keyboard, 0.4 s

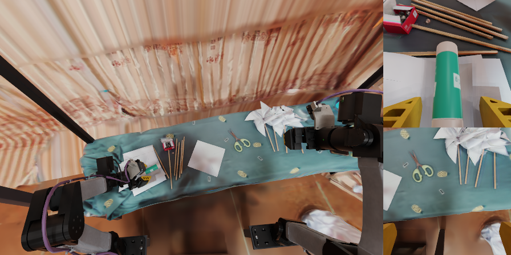R 357 512 256, -2 88 48, 100 -1 7, 93. L -215 811 229, 75 54 39, 47 -1 -89, 49. Camera 835, -1 87 50, 100 1 0

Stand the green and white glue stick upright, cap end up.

L> f1 x1
